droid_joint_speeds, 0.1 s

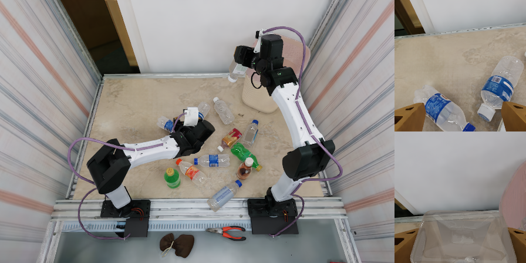R joints 13 97 105 -30 1 17, 497 -191 400, 91 19 -36, 9 -96 -27, 62. L joints -56 97 63 -14 -58 -34, 338 51 182, 90 17 -39, 12 -98 -17, 63. Camera -166 0 962, 49 0 -87, -1 -100 -1

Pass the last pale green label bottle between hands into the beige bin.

[-0.04, 0.04, 0.13, 0.04, 0.06, 0.04, 0.38, 0.14, -0.31, -0.10, -0.27, 0.18, -0.05, 0.31]
